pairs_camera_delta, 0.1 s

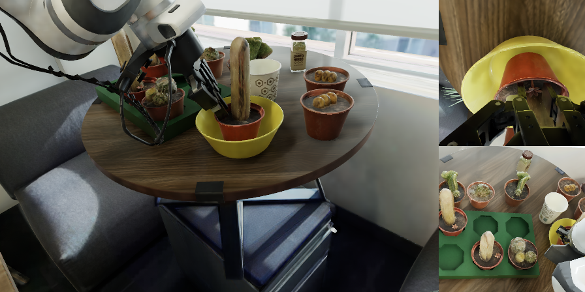R 3 -72 592, 52 68 51, -1 -59 81, 25. Camera 379, -11 -80 -59

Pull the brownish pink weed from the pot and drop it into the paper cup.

position x=+4 y=+2 z=+3 rotation rx=+0.0 ry=-0.1 rz=+0.0 grip=+1
